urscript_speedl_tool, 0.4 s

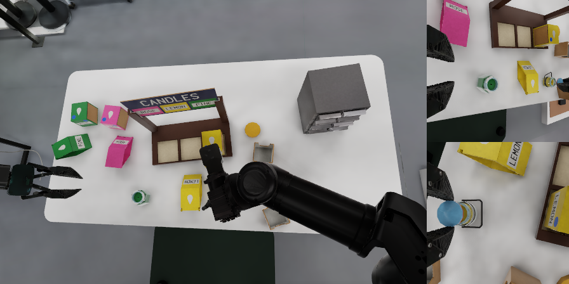R -66 784 18, -1 100 0, 95 1 30, 38. L -516 704 65, 64 77 0, 0 0 -100, 30. Camera 861, -15 96 24, 99 15 0

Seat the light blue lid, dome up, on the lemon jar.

speedl(in_tool([0.000, 0.000, 0.028, 0.00, 0.00, 0.00]), a=5) # right
rq_move(255) # right
speedl(in_tool([0.000, 0.000, 0.000, 0.00, 0.00, 0.00]), a=5) # left
rq_move(174) # left
